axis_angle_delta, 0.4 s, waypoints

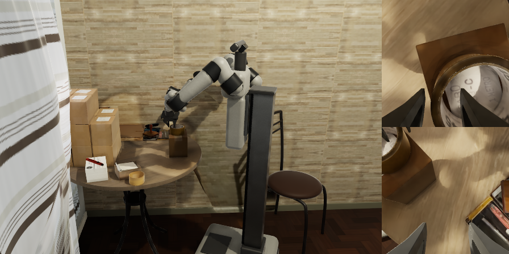R 481 -247 230, 19 58 -79, 95 -31 0, 39. L 451 -80 174, 6 -37 -93, -99 -17 0, 33. Base. Camera -340 1728 883, 33 -88 -34, -94 -35 0

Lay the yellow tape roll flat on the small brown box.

right rotation: -0.38 0.57 0.73 0.1; gripper: 4.0
left position: 0.4 3.1 4.2; rotation: 0.67 -0.45 -0.59 0.6; gripper: 3.4
base: 0.0 0.0 0.0
